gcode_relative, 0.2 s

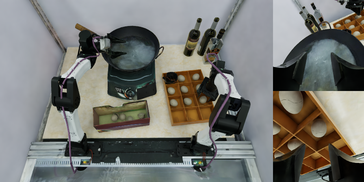R 280 -387 78, 17 -12 -98, -56 -83 0, 53. L 485 71 287, 6 -100 2, -88 -6 -48, 58. Camera -154 -25 959, 48 3 -88, 0 -100 -4

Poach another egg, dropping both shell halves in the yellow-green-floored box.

T1 G91 G1 X0.7 Y-2.7 Z-9.6 A0.4 B0.0 C-1.3 S52.6
T2 G91 G1 X0.0 Y0.0 Z-0.4 A0.0 B0.0 C0.0 S57.8
